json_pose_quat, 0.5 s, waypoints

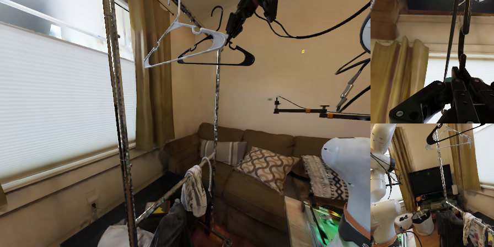R 467 -70 1070, 61 -2 -79, -2 100 -4, 7. Camera 265 509 801, 59 -79 -18, -80 -59 0
{"arm": {"position": [0.467, -0.070, 1.070], "rotation": [0.321, -0.016, 0.947, -0.017], "gripper": 0.007}}

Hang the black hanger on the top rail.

{"arm": {"position": [0.482, -0.078, 1.101], "rotation": [0.317, -0.013, 0.948, 0.003], "gripper": 0.000}}
